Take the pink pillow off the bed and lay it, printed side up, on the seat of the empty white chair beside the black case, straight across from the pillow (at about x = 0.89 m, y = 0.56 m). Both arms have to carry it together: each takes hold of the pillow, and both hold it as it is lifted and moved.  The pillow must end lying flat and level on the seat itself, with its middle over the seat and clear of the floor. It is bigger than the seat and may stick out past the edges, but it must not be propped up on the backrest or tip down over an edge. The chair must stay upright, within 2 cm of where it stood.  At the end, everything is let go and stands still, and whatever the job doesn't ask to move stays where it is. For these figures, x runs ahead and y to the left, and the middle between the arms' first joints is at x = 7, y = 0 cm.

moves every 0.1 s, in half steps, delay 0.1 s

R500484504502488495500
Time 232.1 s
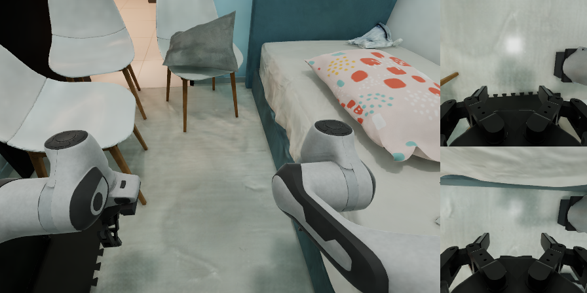C544 R557659344502600500511499401085e566573226 L434657331502600499508499400085e442574213

R498468508503476489500
R495432516505454479500
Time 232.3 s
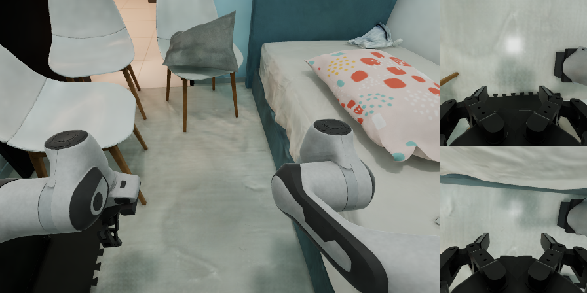C544 R557658344504600501517500402085e567573226 L434657331502600499508499400085e442574213

R496410518505438472500
R500396525504430466500
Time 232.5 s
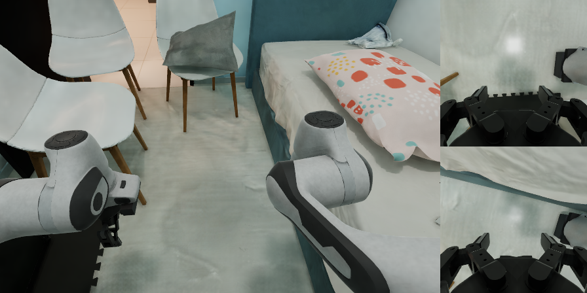C544 R556650346512599505536500407085e567573225 L434657331502600499508499400085e442574213

R502396524502426462500
R506400528501428459500
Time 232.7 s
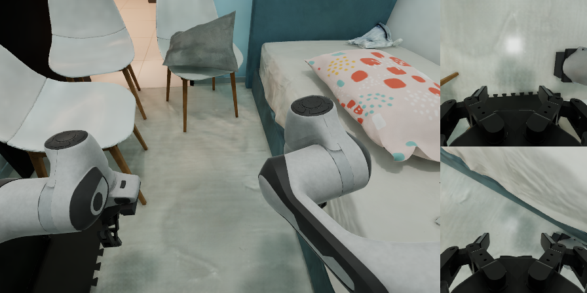C544 R556639349523597511560495420085e569574225 L434657331502600499508499400085e442574213

R508402528501430459500
R512406527497434456500
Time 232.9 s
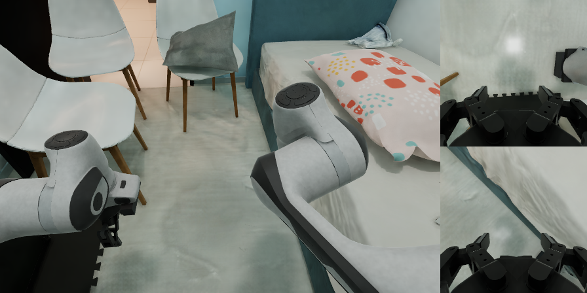C544 R556629352533592519578485439085e570574225 L434657331502600499508499400085e442574213

R514406526498436454500
R515410528496440450500
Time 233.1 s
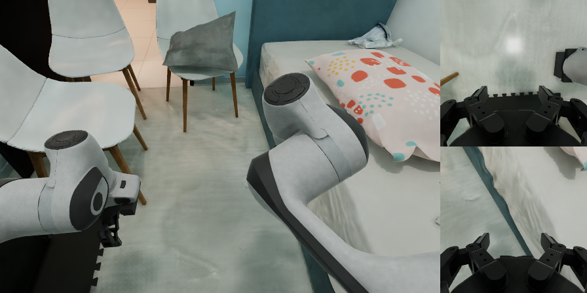C544 R557619355542587528587471460085e572574224 L434657331502600499508499400085e442574213

R518412529495442448500
R522416529492446447500
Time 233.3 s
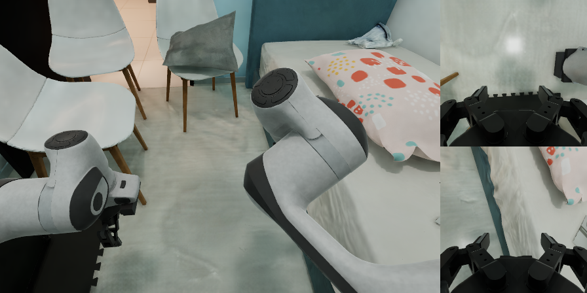C544 R559609358550578537587454481085e573574224 L434657331502600499508499400085e442574213

R523416531492448447500
R526420531493452445500
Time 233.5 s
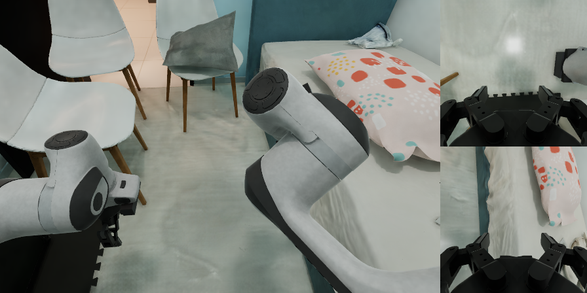C544 R561601361556569545578437499085e574575224 L434657331502600499508499400085e442574213

R529422532492454443500
R529434528493462445500
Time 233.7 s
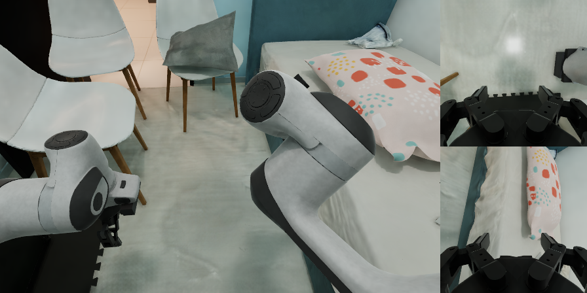C544 R563594363560561552567426510085e575575223 L434657331502600499508499400085e442574213

R528440526493468449500
R521460518496480463500
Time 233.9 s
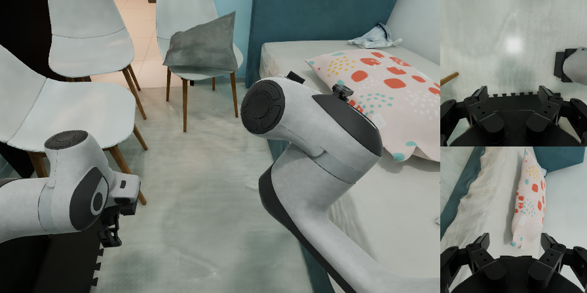C544 R566586367563550559548415521085e576576222 L434657331502600499508499400085e442574213

R514474513497486477500
R506490506499494489500
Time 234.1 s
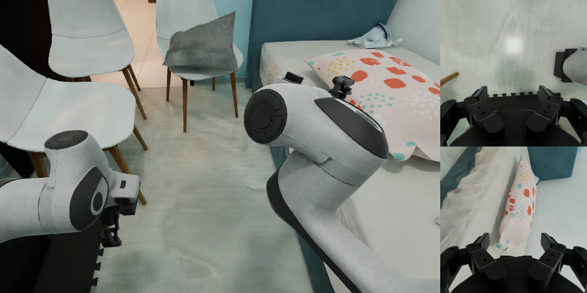C544 R568582369565542564533409526085e577576221 L434657331502600499508499400085e442574213

R501496502
R500502500
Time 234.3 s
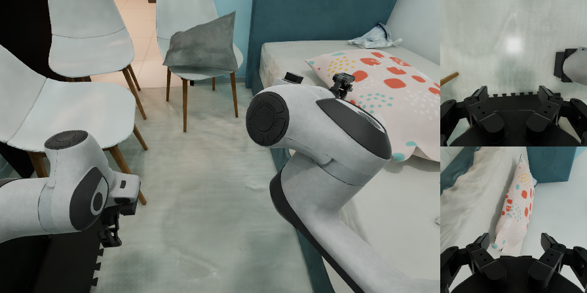C544 R569580369565539565528408528085e577577221 L434657331502600499508499400085e442574213

hold
hold
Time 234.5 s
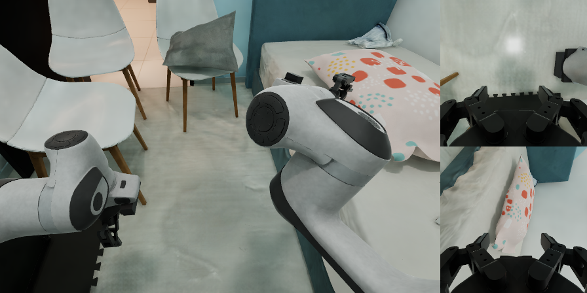C544 R569580369565539565528408527085e577577221 L434657331502600499508499400085e442574213

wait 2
R522502499495500503490
R544506497490500507490
R590514495482498517467
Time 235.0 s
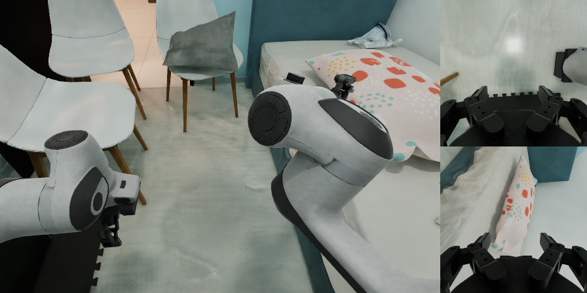C544 R571581369565541564529409529079e578577221 L434657331502600499508499400085e442574213

R614518493478496523475
R635526493476496527460
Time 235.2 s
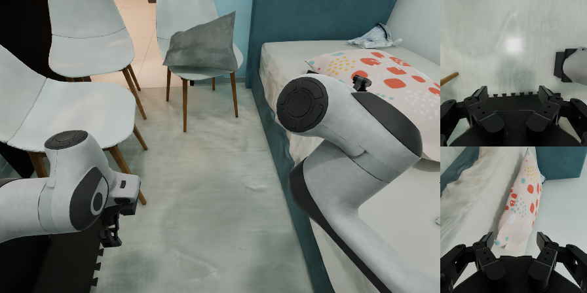C544 R581583368562549561535413535067e581578219 L434657331502600499508499400085e442574213

R630530494475496525461
R629538494473498526460
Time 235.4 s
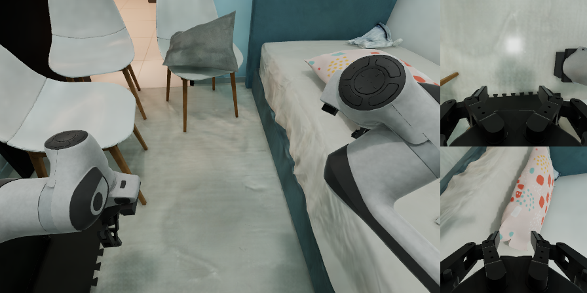C544 R596586367556560557542420543048e585580219 L434657331502600499508499400085e442574213

R629538494473498526460
R628544497473496526467
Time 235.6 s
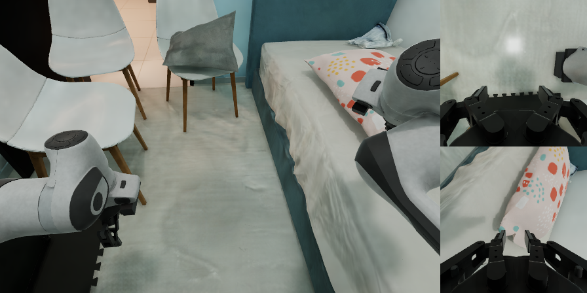C544 R606589366552568552547426548033e587580219 L434657331502600499508499400085e442574213

R623550497473496526477
R620564499473498526486
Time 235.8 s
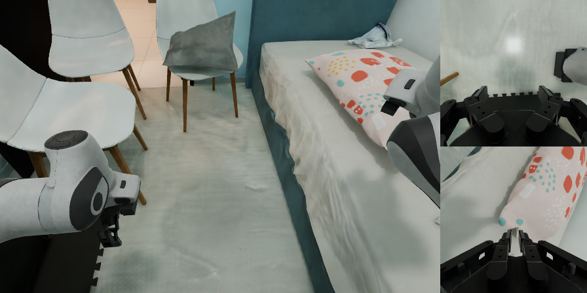C544 R623596365543579544555439557009e591580223 L434657331502600499508499400085e442574213

R616570501473498526500
R603584506475498525500
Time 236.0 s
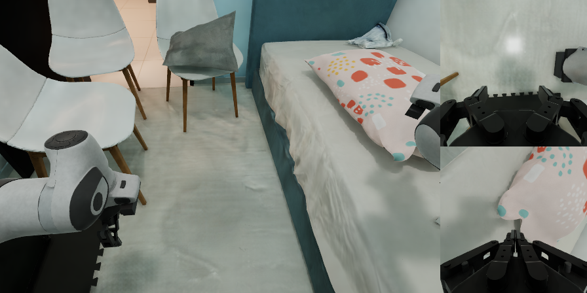C544 R636603364535587536560450563001e593578227 L434657331502600499508499400085e442574213

R595592508476498527500
R567598519481498519500
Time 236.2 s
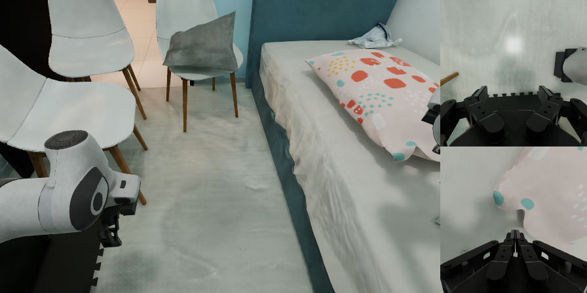C544 R646613365527592527563462567001e596577234 L434657331502600499508499400085e442574213

R552598529487498514499
R521582543496500505499
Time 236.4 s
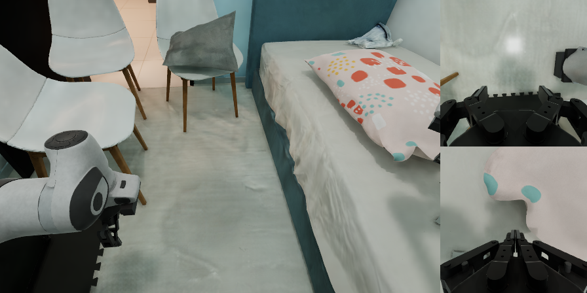C544 R653623366520596521565471570001e598575241 L434657331502600499508499400085e442574213

R509566547
R498534542
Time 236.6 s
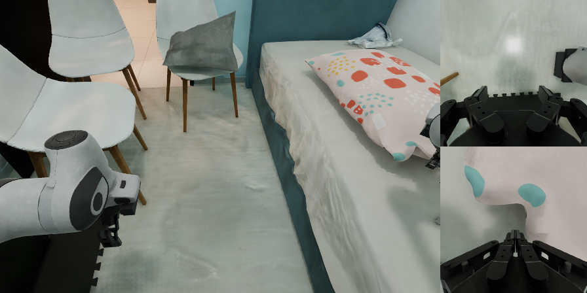C544 R655632370519596520566473570001e599574246 L434657331502600499508499400085e442574213

R496516531
R486498521501496502499
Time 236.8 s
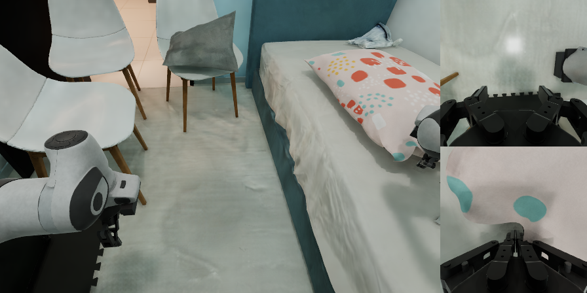C544 R654635374519596519566473570001e598574250 L434657331502600499508499400085e442574213

R472494520503494501499
R436494530503488501499 L509496509500498496500
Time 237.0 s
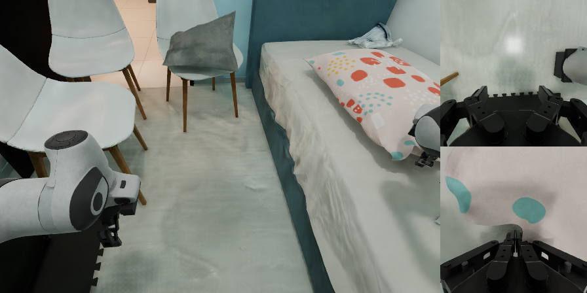C544 R653635376519596520564473571001e598573251 L434657331502600499508499400085e442574213

R410492539501482502499 L517494518498498492500
R399492549501480502499 L537486539497496481500
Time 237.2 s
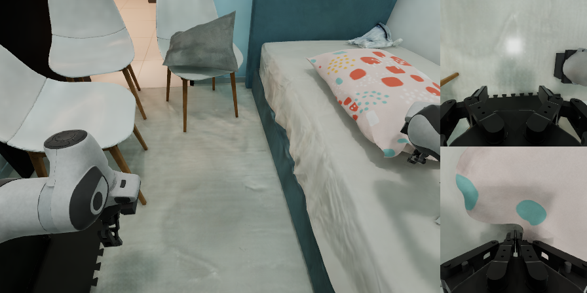C544 R646634379518596521561472575001e598573251 L434657332503600500509499400085e441573214

R406494553501480502499 L553482553495494473500
R419494552500482500499 L572474570492490464500
